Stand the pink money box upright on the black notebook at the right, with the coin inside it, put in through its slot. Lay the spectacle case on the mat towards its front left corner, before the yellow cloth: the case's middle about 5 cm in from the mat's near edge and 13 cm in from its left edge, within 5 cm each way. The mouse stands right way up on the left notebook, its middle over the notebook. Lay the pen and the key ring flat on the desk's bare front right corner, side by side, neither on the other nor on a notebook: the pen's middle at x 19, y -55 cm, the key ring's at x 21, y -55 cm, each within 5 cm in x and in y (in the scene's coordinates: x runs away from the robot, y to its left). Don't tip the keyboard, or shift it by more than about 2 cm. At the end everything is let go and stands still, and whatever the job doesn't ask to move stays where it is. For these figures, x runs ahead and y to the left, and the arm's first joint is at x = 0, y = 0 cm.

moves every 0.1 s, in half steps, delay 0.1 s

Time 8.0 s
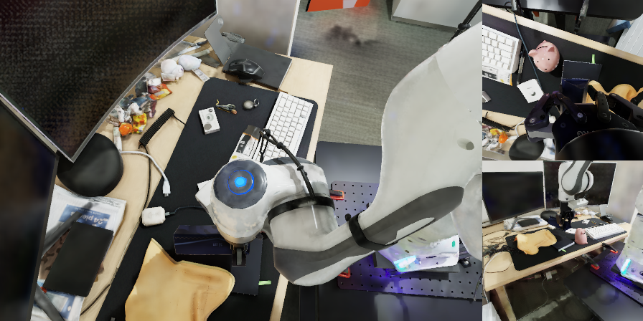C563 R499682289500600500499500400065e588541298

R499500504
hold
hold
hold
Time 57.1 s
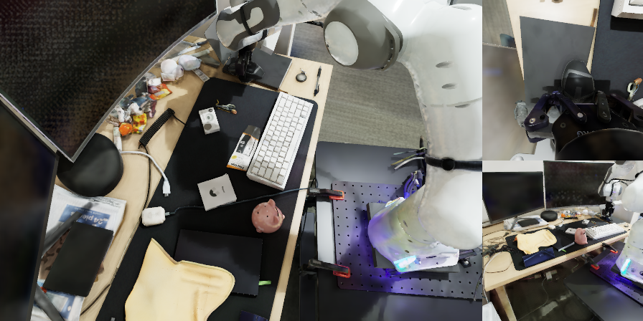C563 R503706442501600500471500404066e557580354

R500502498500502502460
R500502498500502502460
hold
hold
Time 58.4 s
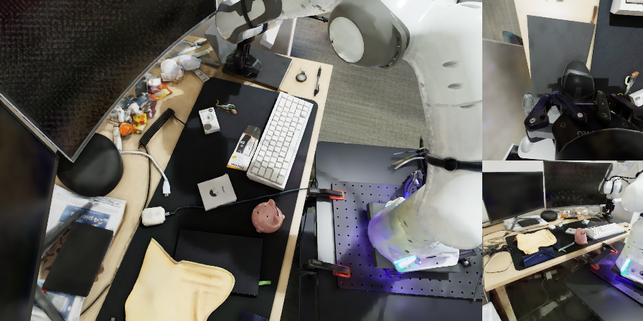C563 R501697444497600502470501405065e559577352

R518454480495498493490
R520474479495498493490
R520480481495498493490
R520480481495498493490
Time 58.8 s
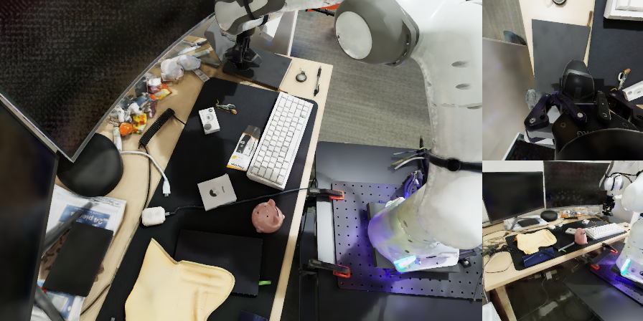C563 R501694444497600502470501405065e560575351

R518478484495498493490
R514478486497500494490
R513482492
R509488495
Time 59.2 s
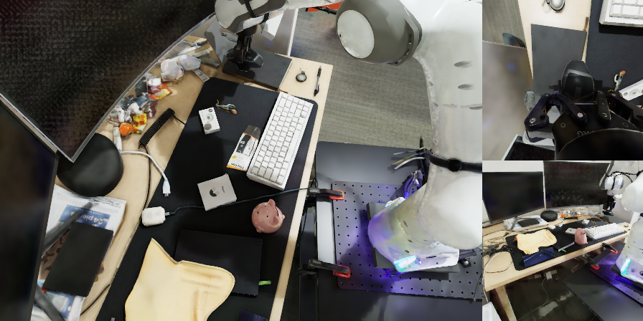C563 R502692442499600500471499404065e560574351

R506498497
hold
R500506502
R498504502
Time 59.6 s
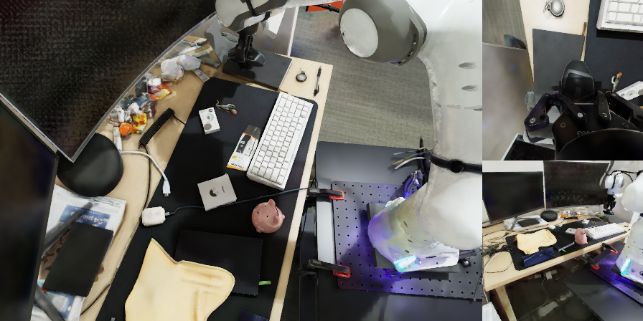C563 R503691441500600500471500404065e560572350

R497502504
R497502504
R497502504
R497502504
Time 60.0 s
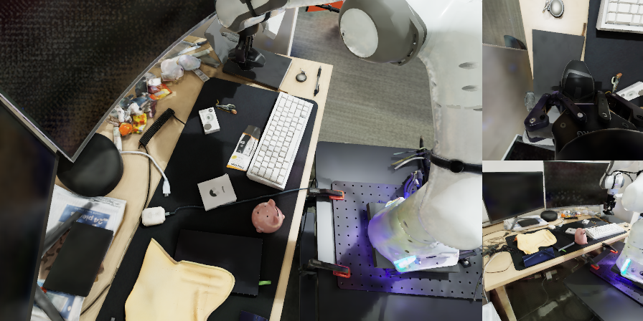C563 R503691441500600499471500404065e560572350

R497502504
R497502504
R492502487
R490502469
R486502441500498500490
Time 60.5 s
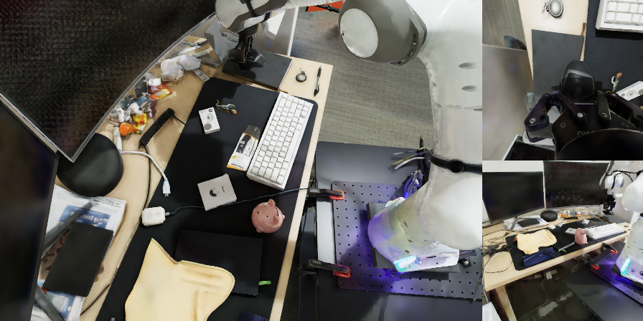C563 R503691440500600499470500405065e560572349

R485500417
R488496409500496502490
R489492401
R493490398
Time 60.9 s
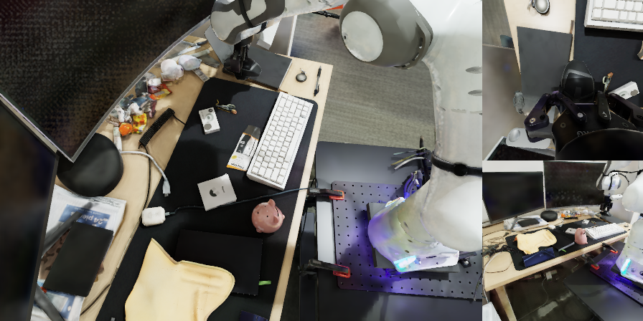C563 R499693429501600499472499404065e559569345

R494488394502496502490
R499488411
R497488412
R496490410
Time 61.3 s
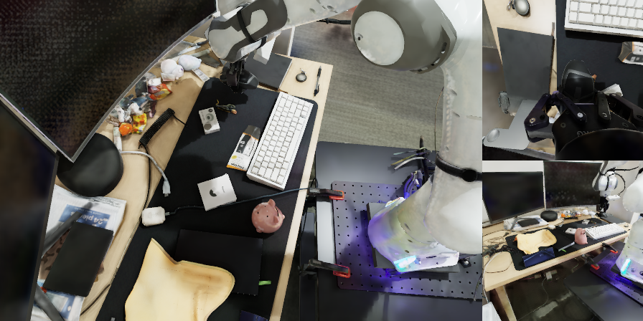C563 R497693416501600500473500404065e560564338

R493490402
R495490416500498502490
R493490414
R493488412
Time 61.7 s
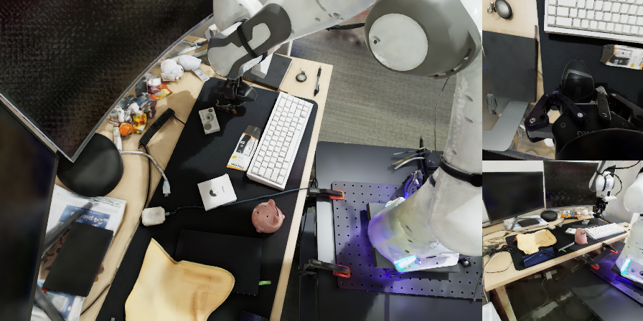C563 R495693405502600500474500404065e560560334

R492490404501498504490
R493490418
R493490416
R491488414501496504490
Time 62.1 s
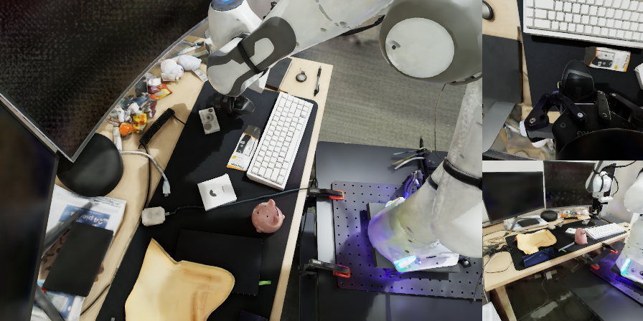C563 R493693392501600499475500403065e562556328

R490488407
R492488422
R491488418
R491488416
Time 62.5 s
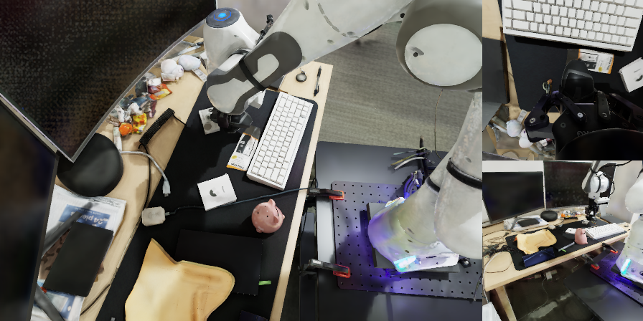C563 R491693380501600499476499403065e563554324

R488490409502498504490
R490490425
R490488421
R491488418501498504490
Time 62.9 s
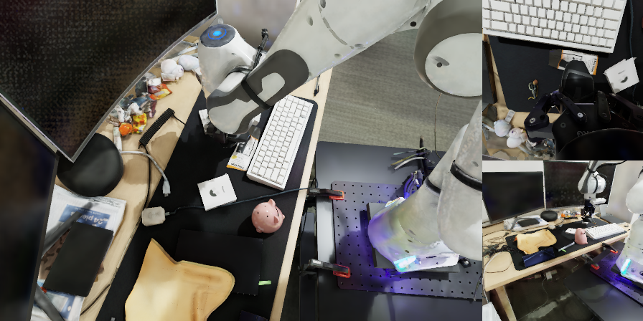C563 R489693369501600500477500403065e564552320

R488488411
R490488425
R490488423500498502490
R490490421
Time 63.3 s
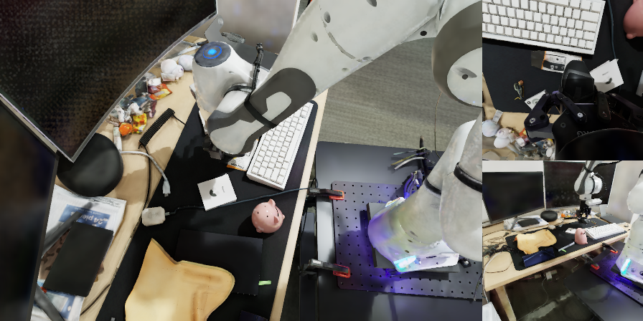C563 R487693356501600499478500402065e565551316

R487490413501496504490
R489490427
R488490425
R488488423
